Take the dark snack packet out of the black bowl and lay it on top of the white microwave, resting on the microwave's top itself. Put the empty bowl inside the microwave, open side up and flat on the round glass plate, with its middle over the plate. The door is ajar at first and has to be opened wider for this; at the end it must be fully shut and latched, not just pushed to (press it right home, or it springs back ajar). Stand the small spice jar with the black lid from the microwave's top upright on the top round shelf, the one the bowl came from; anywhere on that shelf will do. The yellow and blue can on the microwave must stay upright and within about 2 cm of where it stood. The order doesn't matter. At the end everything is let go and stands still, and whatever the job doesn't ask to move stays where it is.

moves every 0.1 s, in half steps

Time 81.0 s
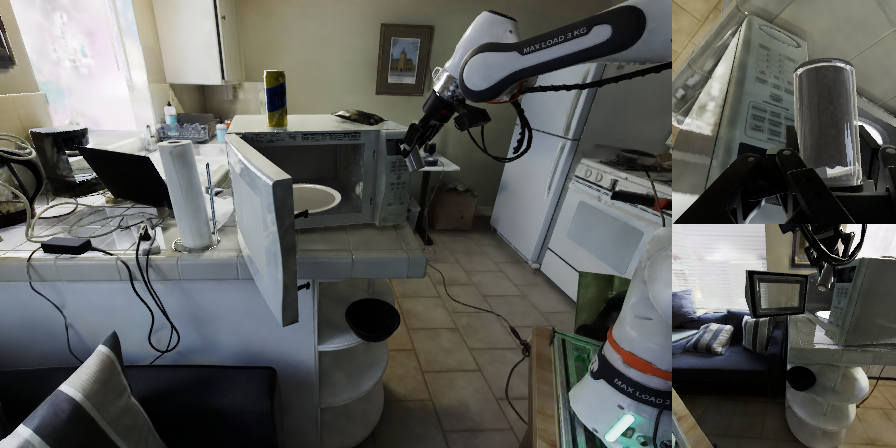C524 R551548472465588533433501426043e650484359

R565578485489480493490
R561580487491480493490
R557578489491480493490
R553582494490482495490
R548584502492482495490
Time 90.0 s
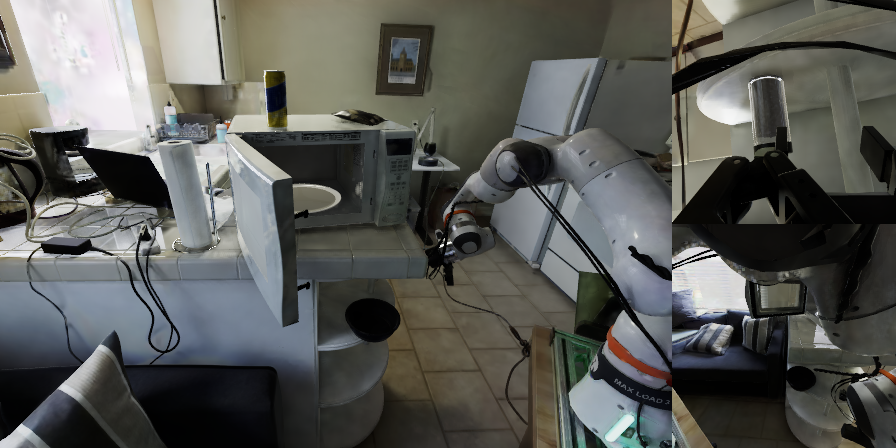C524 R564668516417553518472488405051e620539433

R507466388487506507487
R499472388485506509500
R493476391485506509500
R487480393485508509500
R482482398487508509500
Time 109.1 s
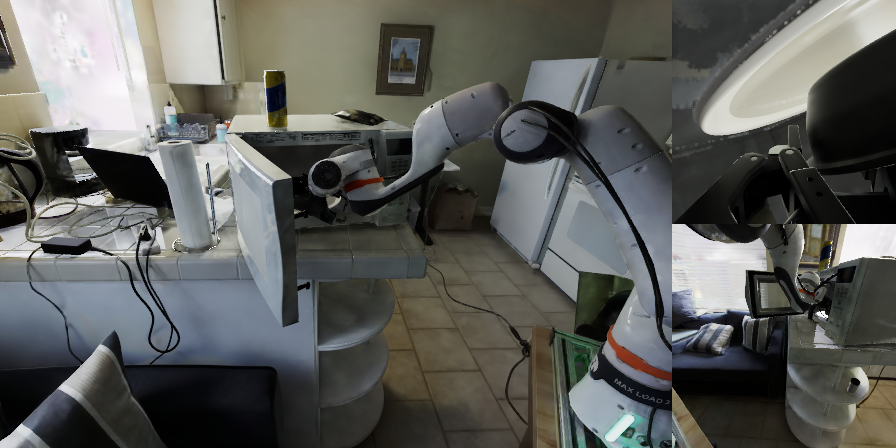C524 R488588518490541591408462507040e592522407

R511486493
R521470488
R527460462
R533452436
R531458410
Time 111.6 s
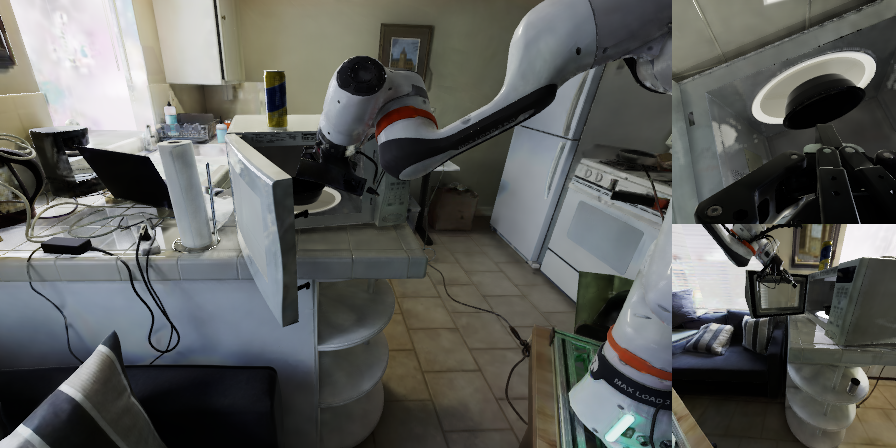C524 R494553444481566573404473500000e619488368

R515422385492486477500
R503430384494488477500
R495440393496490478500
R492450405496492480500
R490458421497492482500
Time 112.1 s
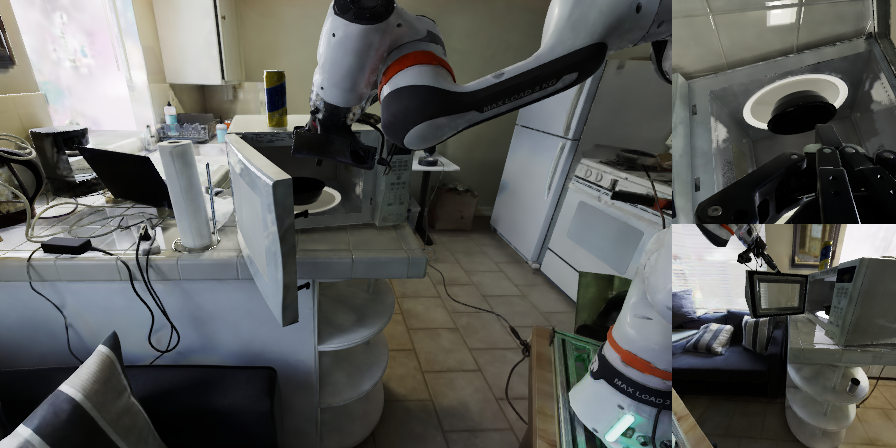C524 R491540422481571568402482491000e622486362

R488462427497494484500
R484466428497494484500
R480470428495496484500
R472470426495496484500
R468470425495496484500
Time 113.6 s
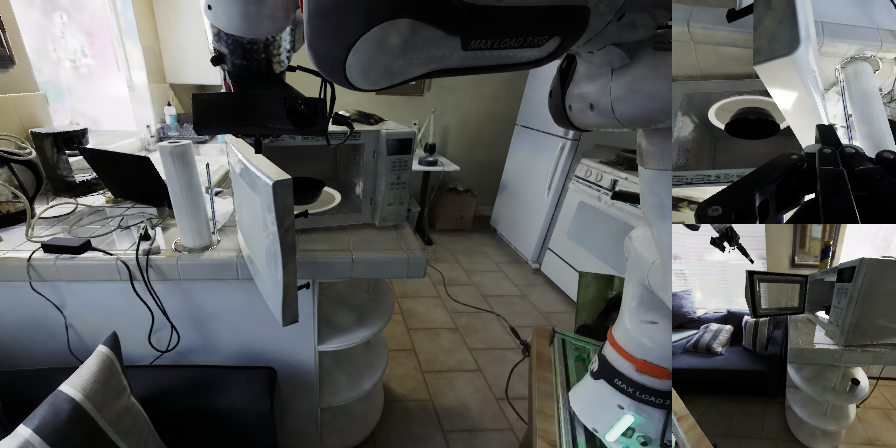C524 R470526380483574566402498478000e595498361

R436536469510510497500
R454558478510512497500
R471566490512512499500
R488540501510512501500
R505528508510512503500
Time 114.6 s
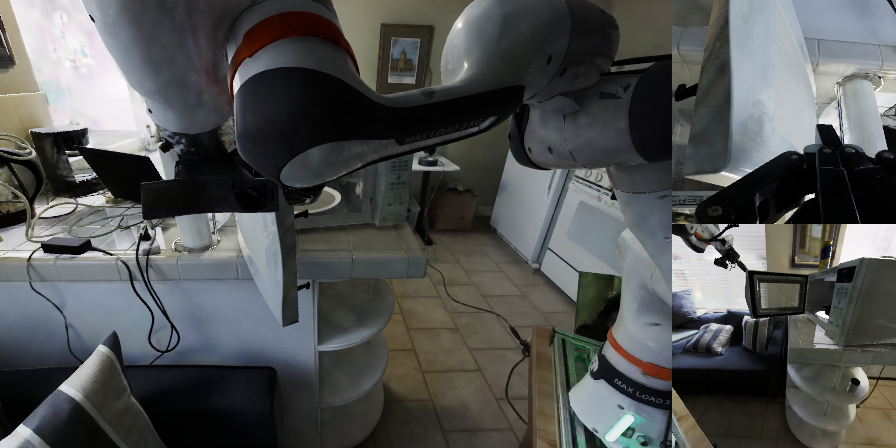C524 R461544374489570570401502483000e581510357

R525506518508506505500
R525502518508506505500
R527502516508506505500
R525502516508504505500
R523498514506504504500
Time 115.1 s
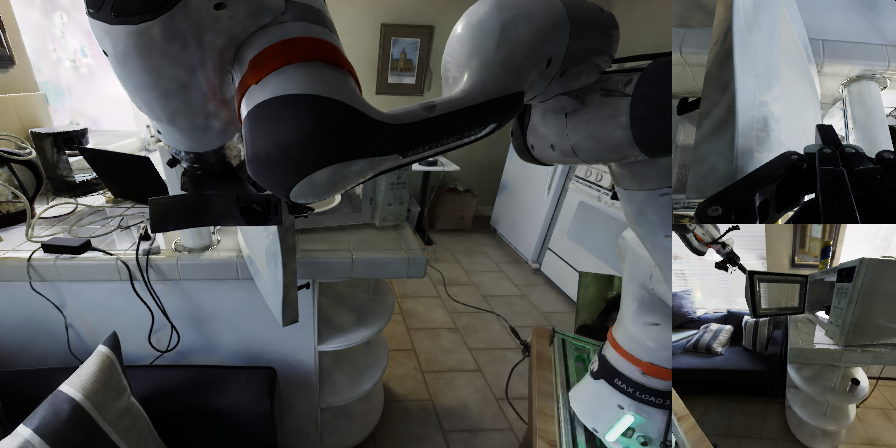C524 R462547375490569572401502484000e583509358

R521492514506504504500
R521488512506504504500
R519488510506504504500
R519488510504504504500
R517490509
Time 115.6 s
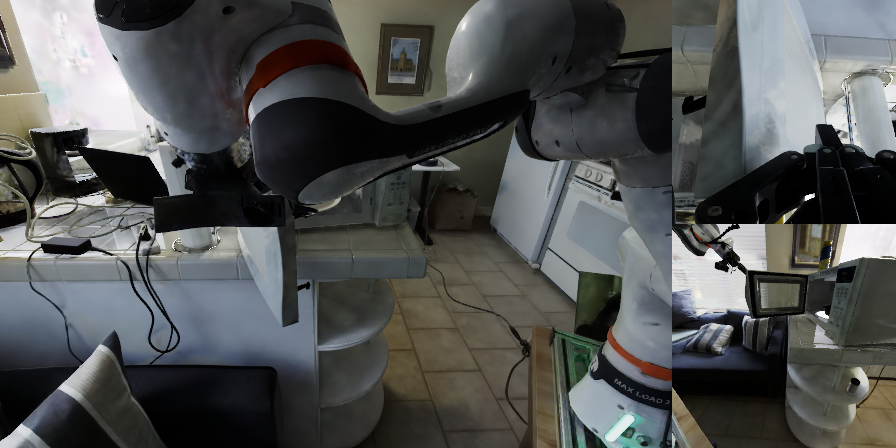C524 R463546376490568573401500486000e584507358

R513496507
R508500503
R502504500
R498504498
R496504498
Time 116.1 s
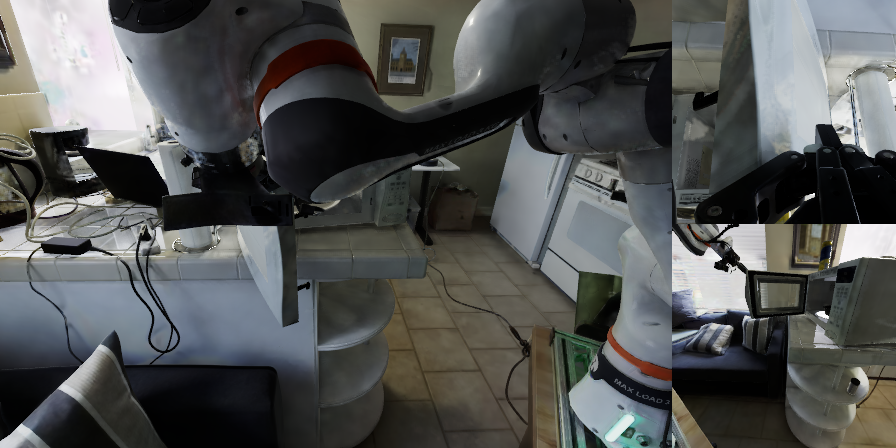C524 R465545377490567573401500486000e586505358

R496502498
R496500498
R496500498
R496500498
R496500498
R496500498
R496500498
R496500498
R496500498
R496500498
hold
R496502498
R498504498
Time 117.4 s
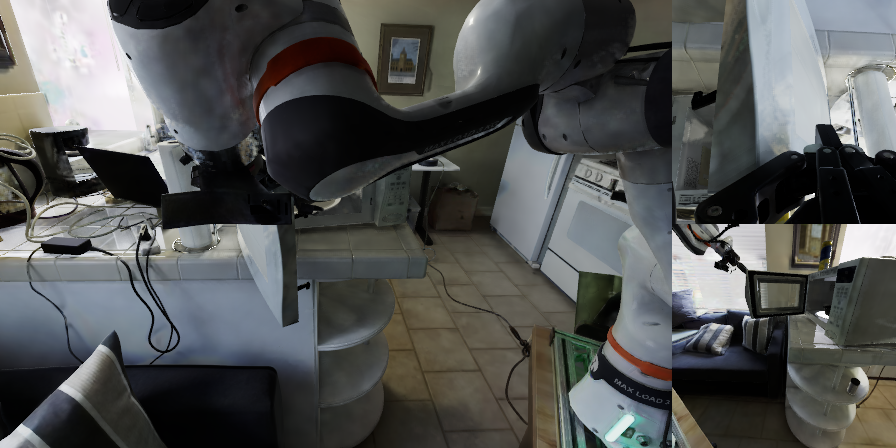C524 R465545377490567573401500486000e586506358

R498504500
hold
hold
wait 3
R525498514
R548500526502498498500
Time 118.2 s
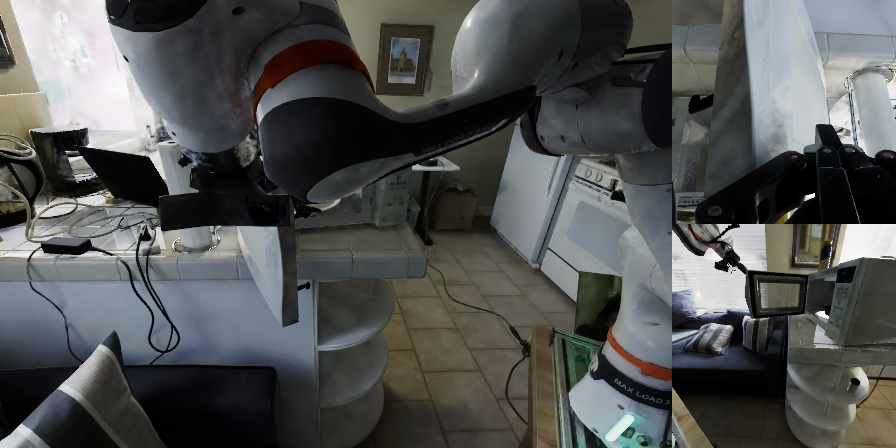C524 R464546377490568573401500487000e587505359

R575500542
R594498556504496500500
R604496558504496500500
R611498563506496500500
R615502563506496500500
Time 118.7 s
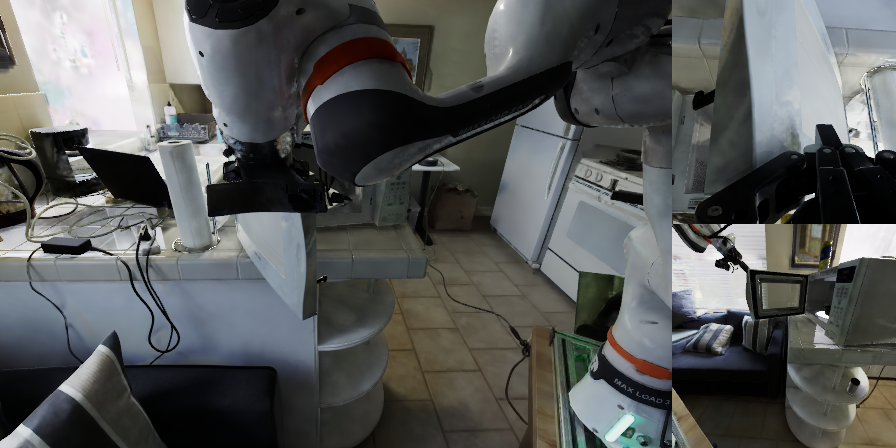C524 R474545384489569572401500485000e598496361

R615508563506494500500
R615510569506494498500
R614510575508494499500
R610512575508496499500
R608512579506496498500
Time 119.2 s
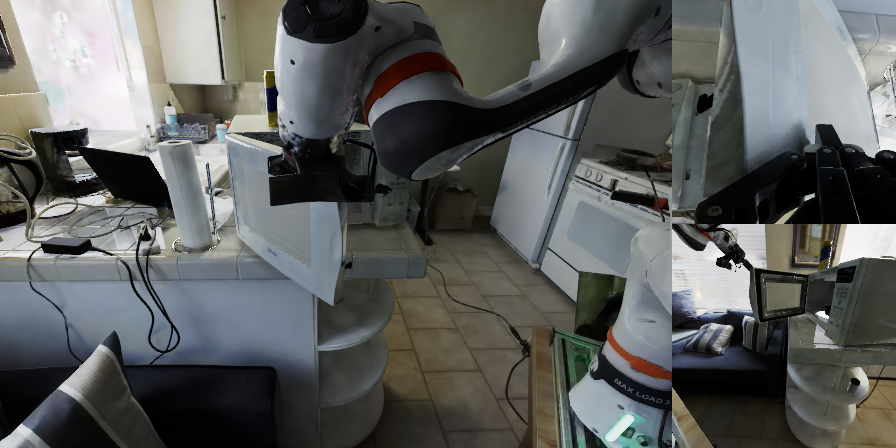C524 R488545396487568573402500483000e615488360

R606514579504496498500
R600514578
R598514582504496500500
R594514584504496500500
R590514581504496498500
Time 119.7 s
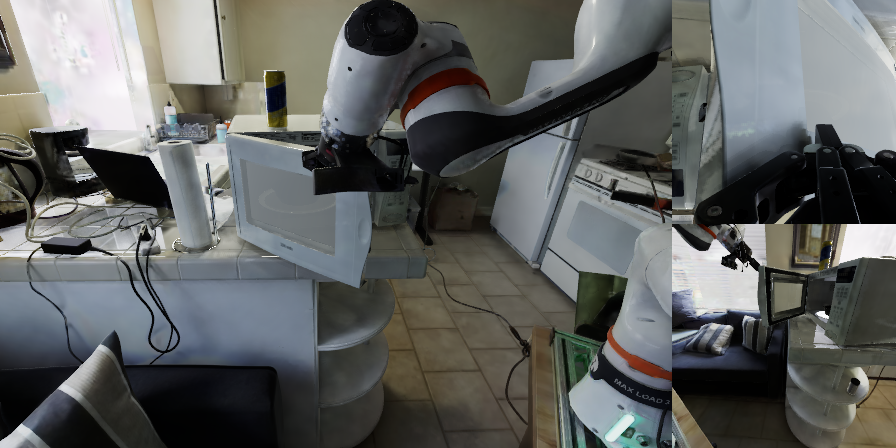C524 R498546408485567573402499481000e627485357

R587516585504496498500
R583516587502494498500
R577518584
R573518586
R569518588502496498500
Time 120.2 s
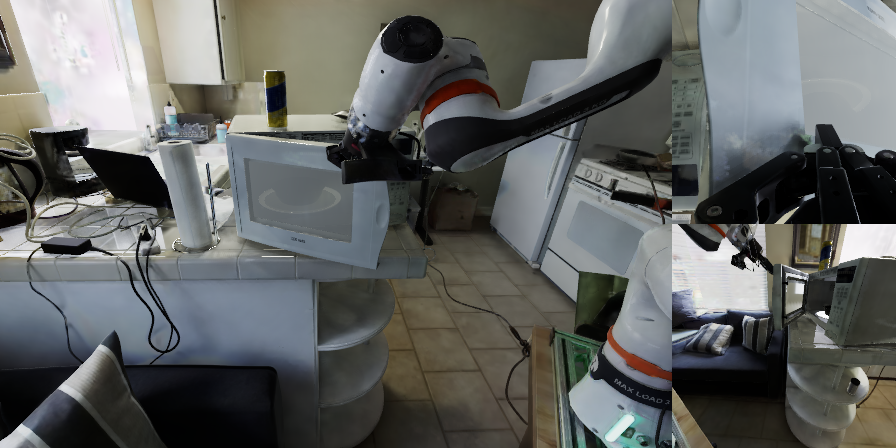C524 R509547426483567573402499479000e635484355

R563516585504494498500
R557516589504494498500
R555516593506494498500
R549516590506494498500
R545516592504494496500
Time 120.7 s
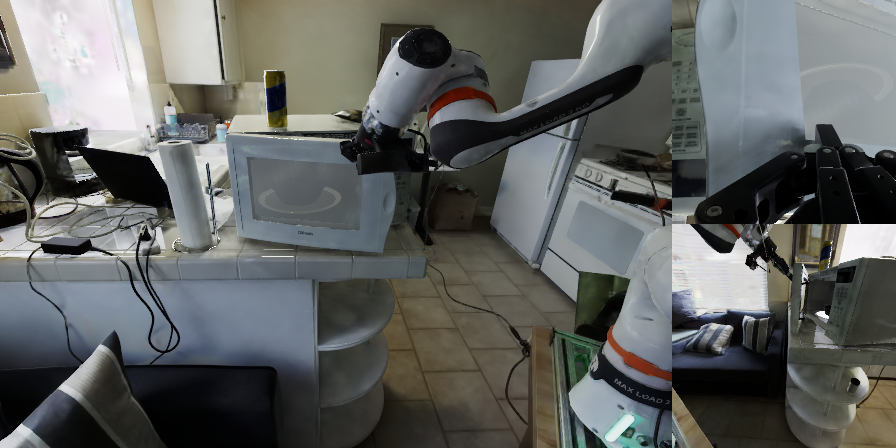C524 R515547443481566573403498476000e637484357

R539518593504494496500
R531518591504494496500
R523522594504494496500
R514524597502494496500
R507520587502494498500
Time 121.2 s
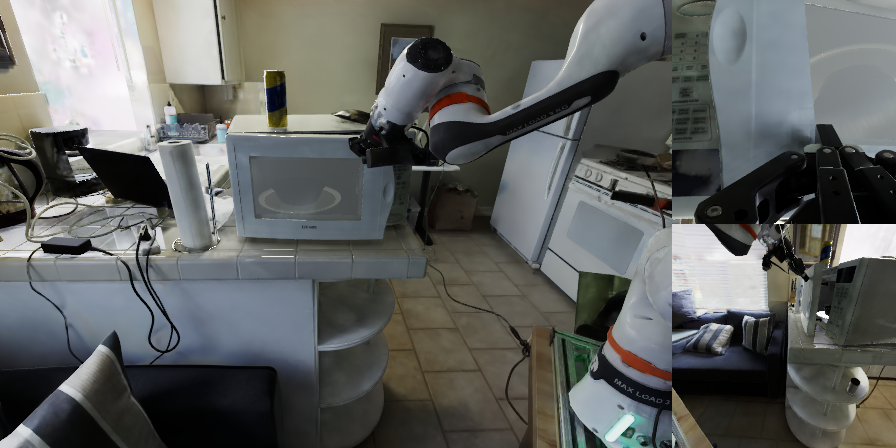C524 R519548459480566573403499474000e636484360

R501518584
R496516580
R494516570
R493514564
R494514556504496496500
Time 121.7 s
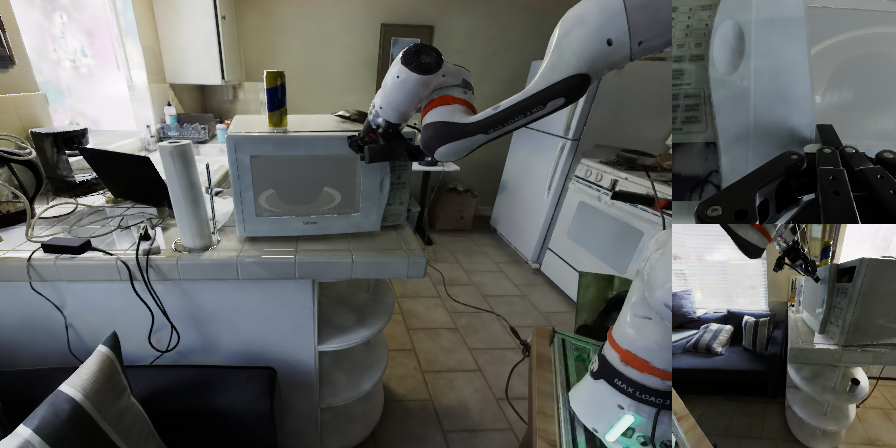C524 R519549470479566573404499473000e632485365

R495512562
R497510558
R497510564
R497510566
R495510566
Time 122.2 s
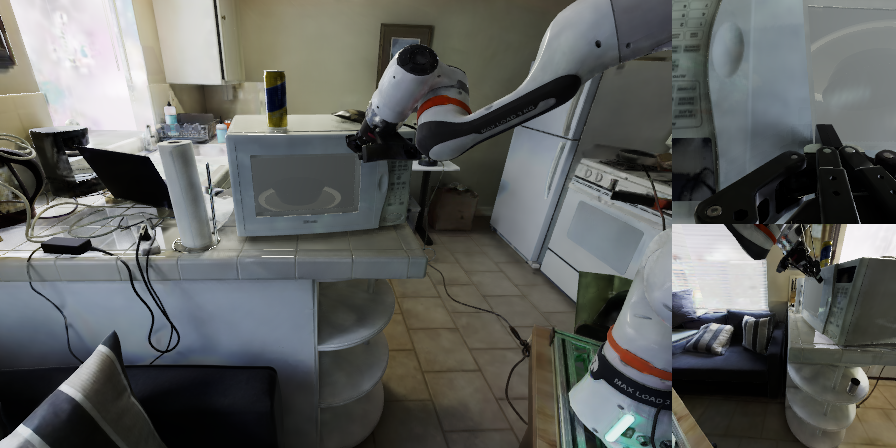C524 R518549474479566573404499473000e630485367

R497510558
R498510554
R497510560
R495510566
R494510572
R494510572
R494510572
R494510572
R494510572
R494510572
R494510572
R494510572
R494510572
R494510572
R494510572
R494510572
R494510572
R494510572
R494510572
R494510572
R502488546
R511464519
R519442491502498500540
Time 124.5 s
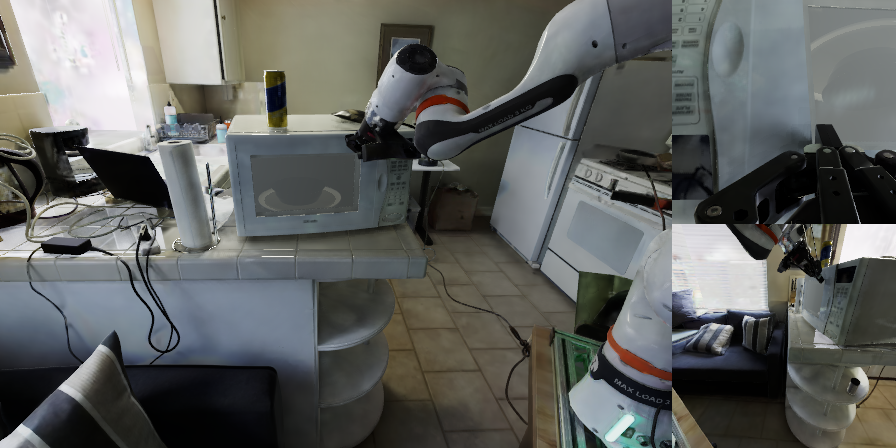C524 R517548474479566572404500472001e630485367

R529422466502500500540
R541412441502502500540
R549418416500502498540
R552428400498502496540
R555440392496502494540
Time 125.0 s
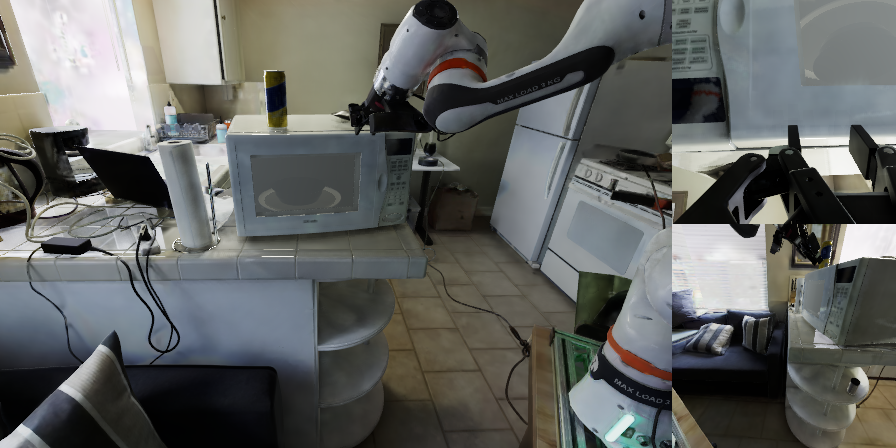C524 R519530465477564573404497472045e637484360

R551470420496502494540
R544494447498502494537
R538516475498502494528
R531528488498502494518
R527528492498502494509
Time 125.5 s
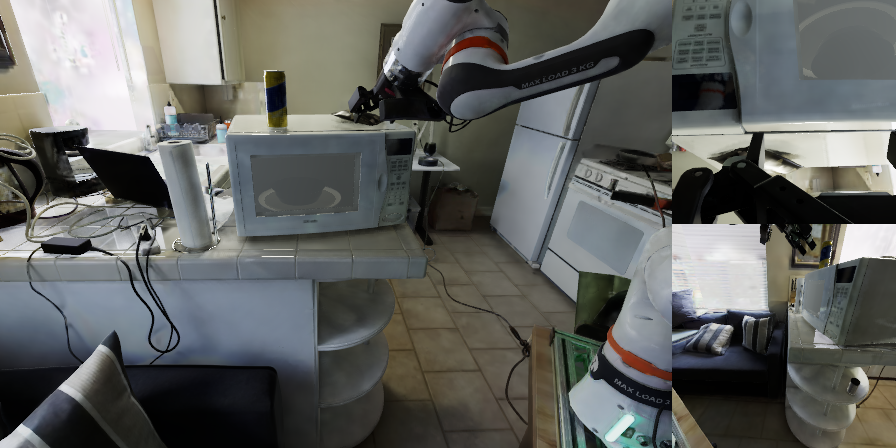C524 R522525458477565573404498472087e642484355

R525524492498502494500
R523516494
R518508495
R512500497
R506498496
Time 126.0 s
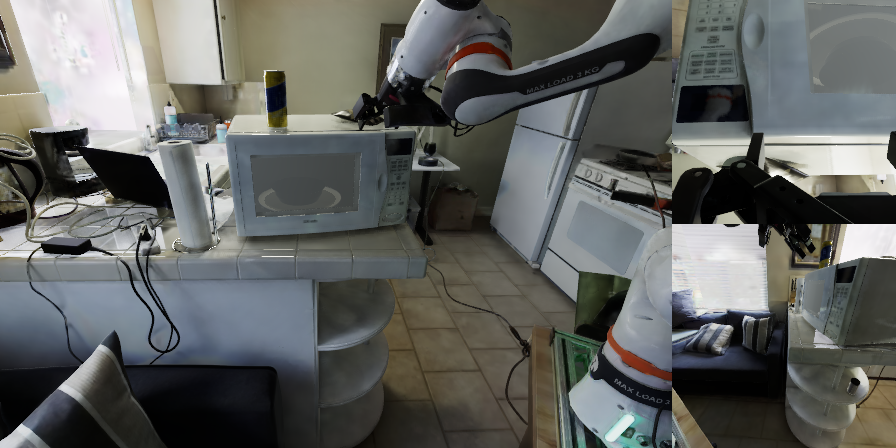C524 R525528457479566573404500472087e644484354

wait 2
R496500502
R496502504
R496502504
R496502502
R496502502
R496502502
R496502502
R496502502
R496500502
R496500502
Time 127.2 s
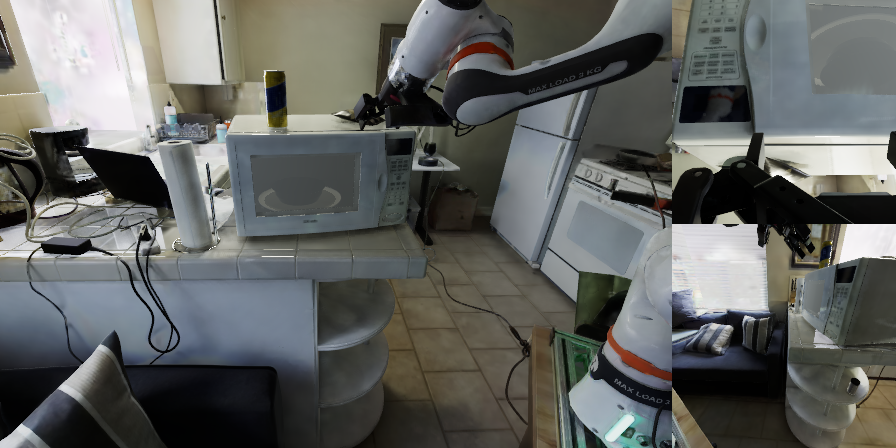C524 R526528457480566573404500473087e644484354

R496498502
R496498502
R496496502
R496496502
R496496502
R498498502
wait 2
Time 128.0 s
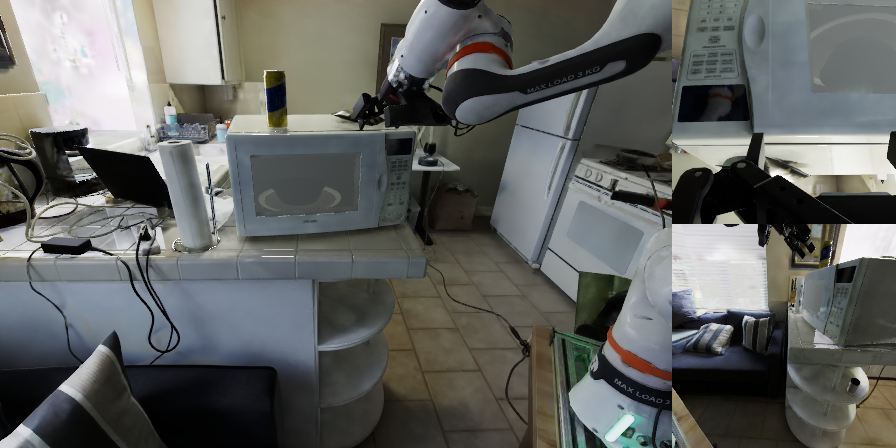C524 R525528457479566573404500473087e644484354

hold
hold
hold
hold
hold
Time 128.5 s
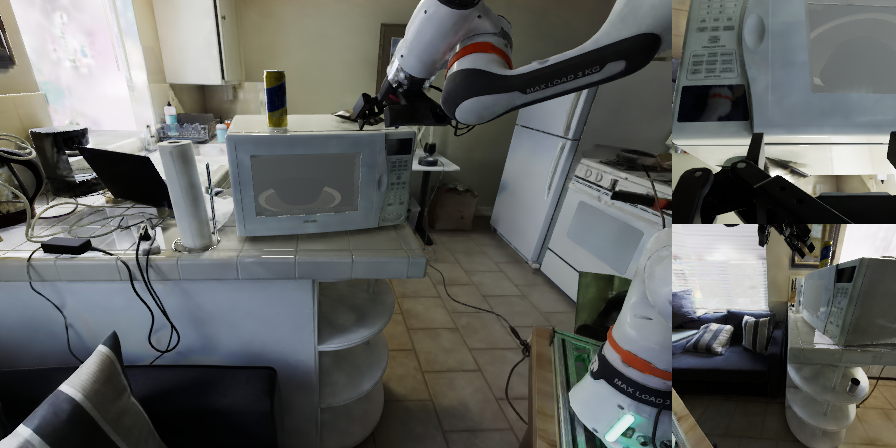C524 R525528457479566573404500473087e644484354

hold
hold
hold
hold
hold
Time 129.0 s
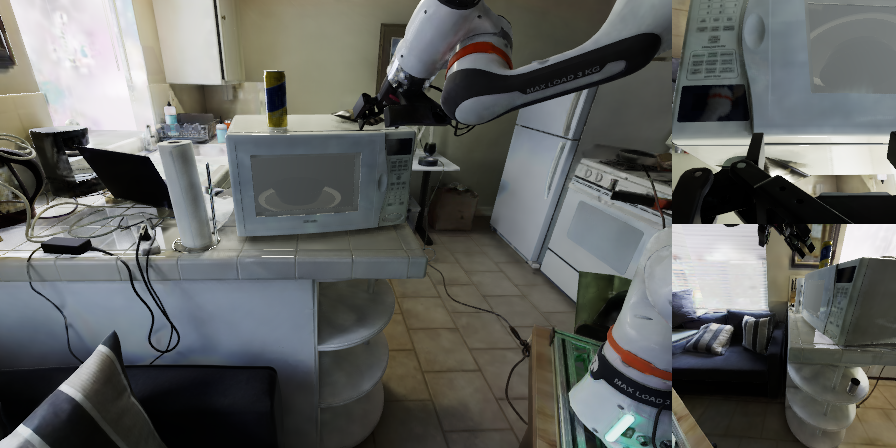C524 R525528457479566573404500473087e644484354

done
